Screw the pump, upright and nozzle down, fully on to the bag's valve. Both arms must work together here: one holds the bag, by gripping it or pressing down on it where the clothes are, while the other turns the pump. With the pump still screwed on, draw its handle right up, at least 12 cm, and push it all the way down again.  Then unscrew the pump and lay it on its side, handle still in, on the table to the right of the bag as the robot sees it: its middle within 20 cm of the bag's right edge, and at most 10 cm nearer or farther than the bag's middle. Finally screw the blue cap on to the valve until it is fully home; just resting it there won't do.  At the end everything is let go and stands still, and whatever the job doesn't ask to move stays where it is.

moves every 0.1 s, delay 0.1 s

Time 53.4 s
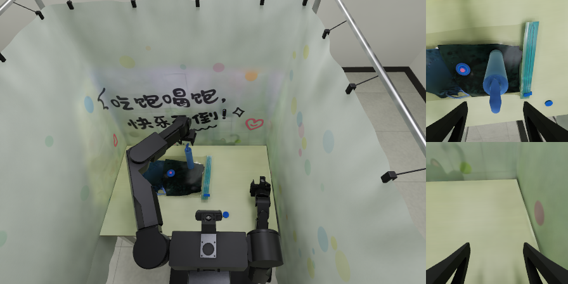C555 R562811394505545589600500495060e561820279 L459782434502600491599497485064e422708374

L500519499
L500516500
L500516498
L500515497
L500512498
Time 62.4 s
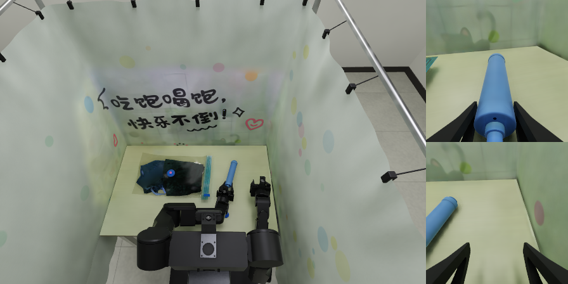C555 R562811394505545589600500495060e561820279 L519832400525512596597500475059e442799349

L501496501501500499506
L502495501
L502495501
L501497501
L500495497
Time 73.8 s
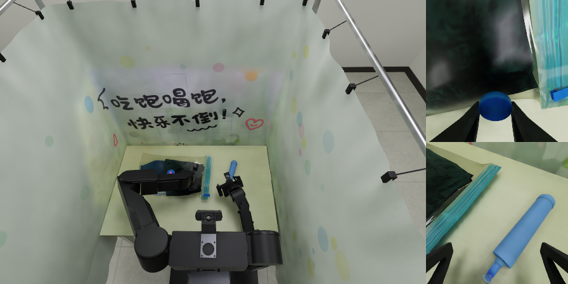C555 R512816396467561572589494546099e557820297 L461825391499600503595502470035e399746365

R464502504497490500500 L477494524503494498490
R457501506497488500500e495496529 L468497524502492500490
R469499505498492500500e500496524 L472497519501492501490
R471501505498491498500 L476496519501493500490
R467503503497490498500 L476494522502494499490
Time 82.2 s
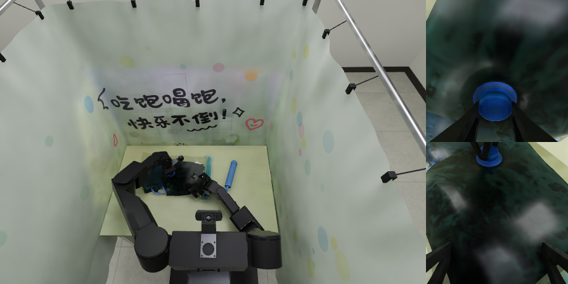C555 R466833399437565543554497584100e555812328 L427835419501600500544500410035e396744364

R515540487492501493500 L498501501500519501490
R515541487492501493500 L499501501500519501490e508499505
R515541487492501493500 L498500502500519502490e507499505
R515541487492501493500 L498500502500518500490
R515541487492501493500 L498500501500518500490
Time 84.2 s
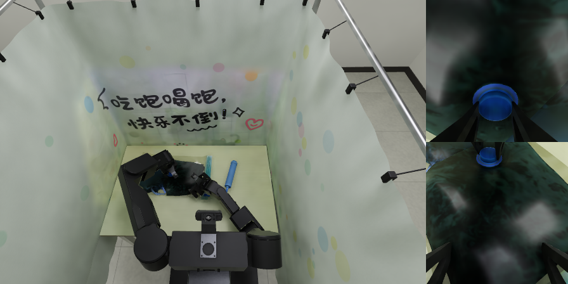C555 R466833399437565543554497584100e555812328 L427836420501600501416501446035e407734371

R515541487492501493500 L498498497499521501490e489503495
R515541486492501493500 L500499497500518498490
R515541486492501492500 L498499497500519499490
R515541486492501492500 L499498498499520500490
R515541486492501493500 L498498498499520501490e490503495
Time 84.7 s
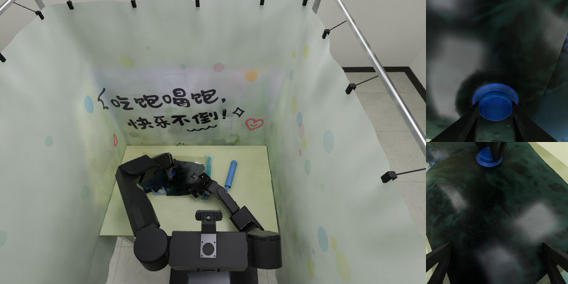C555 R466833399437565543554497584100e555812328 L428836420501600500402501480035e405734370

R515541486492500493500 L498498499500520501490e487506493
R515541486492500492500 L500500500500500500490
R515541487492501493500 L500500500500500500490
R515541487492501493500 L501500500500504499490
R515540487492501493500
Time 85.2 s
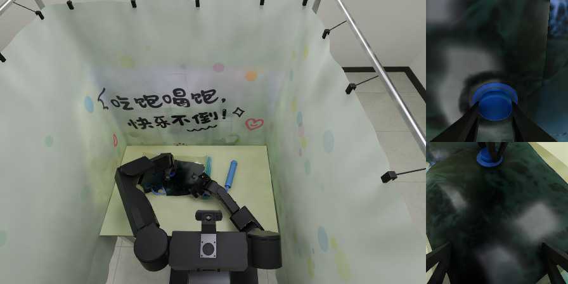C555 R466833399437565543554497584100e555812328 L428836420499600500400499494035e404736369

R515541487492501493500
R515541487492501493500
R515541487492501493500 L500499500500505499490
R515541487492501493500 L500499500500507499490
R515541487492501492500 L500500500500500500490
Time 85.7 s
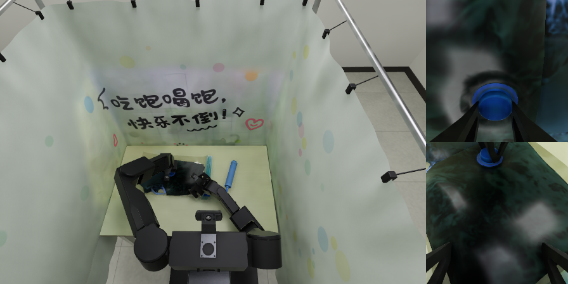C555 R466833399437565543554497584100e555812328 L428836420500600501400500499035e403736369

R515541487492501492500 L500500500500500500490
R515540486492501493500
R515541486492501493500
R515541486492501492500
R515541486492501492500
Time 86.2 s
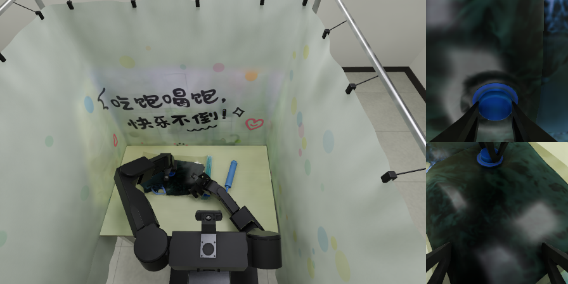C555 R466833399437565543554497584100e555812328 L428836420500600501400500499035e403736369

R515540486492500493500 L500500500500500500526
R514540486492500493500 L500500500500500500526
R515541487492501493500 L500500500500500500523
R515541487492501493500 L499500500500500500506
R515541487492501492500
R515541486492501492500
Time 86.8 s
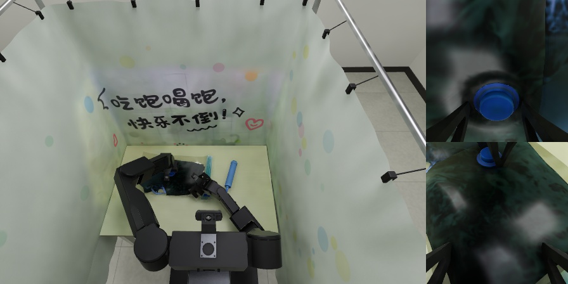C555 R466833399437565543554497584100e554812328 L428836420500600501400500500059e403735369

R515541486492501493500
R515540486492501493500
R515541486492501492500
R510531490492501492500 L499492500
R505521494492500493500 L499484500
R500509498493500494500 L500471501
R496499503494501496500 L498461503e482482490
R496496502496500498500 L496457503e479482488
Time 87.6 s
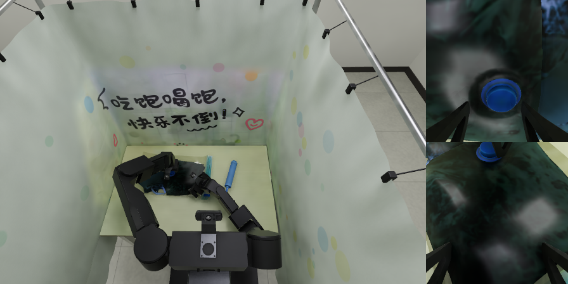C555 R466833399442572539554498584100e553811329 L428828419498600499400498501059e401731368

R498494502 L501458502501499497500
R499486501 L503464503
R499478501 L503469506503500499500
R498472503e502494511 L500483503
R496468505502500502500e502493513 L499492500
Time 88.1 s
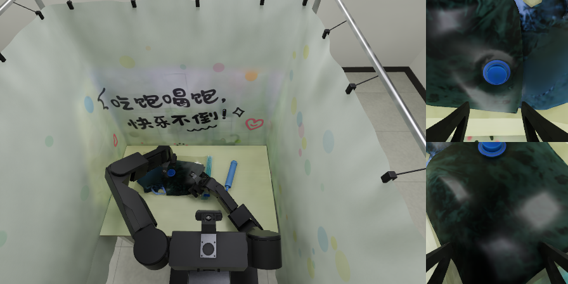C555 R467829398443574535555502584100e552811331 L429816420499600500400499501059e397724365

R497471505504499501500 L498495501e493504496
R498479503 L498495502e493504496
R499485501 L499498501
R499485502 L498500499
R499484503e504493511 L498499500
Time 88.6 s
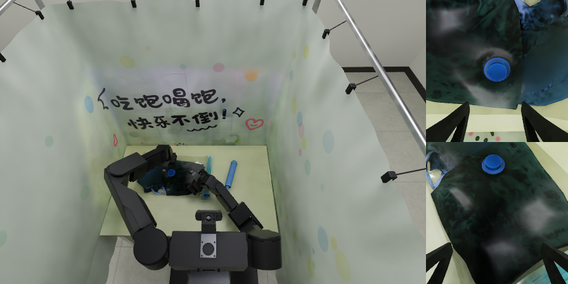C555 R466822398443574536554500584100e552809333 L429814420499600501400499501059e396725364

R499484504e504492512
R500485504
R501488503
R500491502
R500492503
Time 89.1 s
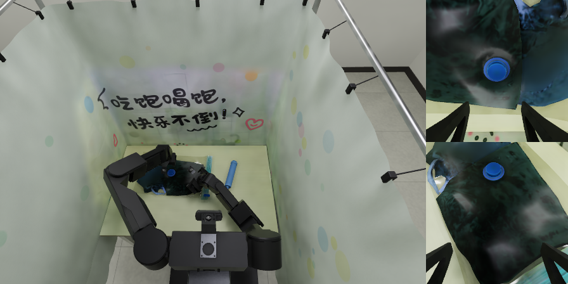C555 R465818398442573537554501584100e553808335 L428814420500600501400500500059e395725364

R500494503
R500494503
R500494503
R500496502
hold
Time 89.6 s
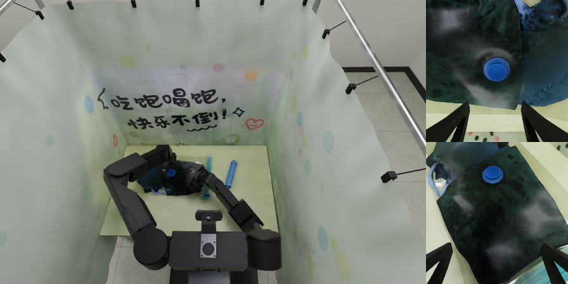C555 R465816399442572537554500584100e553807336 L428814420500600501400500500059e395725364

hold
hold
hold
hold
hold
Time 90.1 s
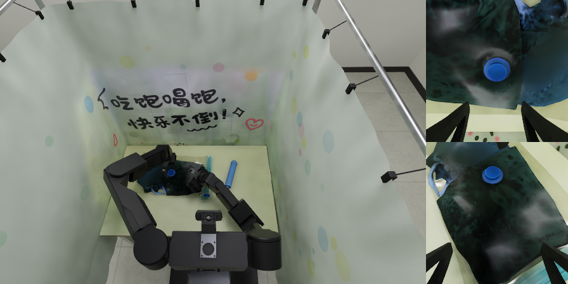C555 R465816399442572537554500584100e553807336 L428814420500600500400500500059e395725364

hold
hold
hold
hold
hold
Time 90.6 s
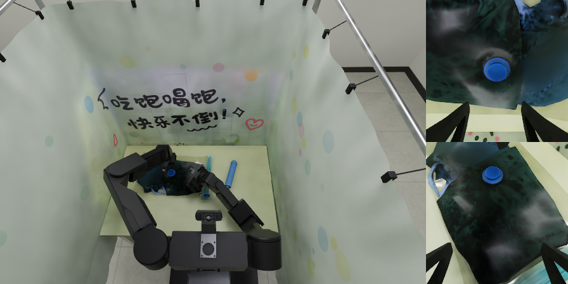C555 R465816399442572537554500584100e553807336 L428814420500600500400500500059e395725364

hold
hold
hold
hold
hold
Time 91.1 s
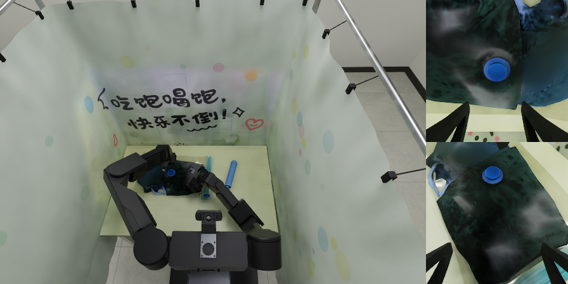C555 R465816399442572537554500584100e553807336 L428814420500600500400500500059e395725364

done
